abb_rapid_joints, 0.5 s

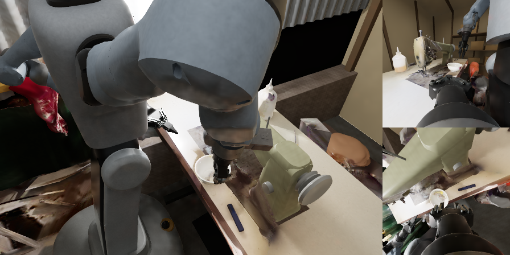R joints -69 -33 2 139 163 -14 22, 219 -250 108, 7 29 -95, -43 -85 -29, 39. L joints 107 -67 -28 -116 -7 -17 48, 209 14 57, 44 -88 -18, -89 -45 0, 0. Camera -67 -675 754, 32 66 -67, 90 -44 0
T_ROB_R: MoveAbsJ [-69.2,-33.4,2.3,139.2,162.7,-14.1,22.3], vmax, fine, tool0;
T_ROB_R: g_MoveTo 39.4;
T_ROB_L: MoveAbsJ [106.9,-66.8,-28.4,-116.2,-7.2,-17.0,47.8], vmax, fine, tool0;
T_ROB_L: g_MoveTo 0.0;

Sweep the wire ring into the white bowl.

T_ROB_R: MoveAbsJ [-68.9,-32.7,2.4,139.4,162.6,-14.4,23.2], vmax, fine, tool0;
T_ROB_R: g_MoveTo 40.5;
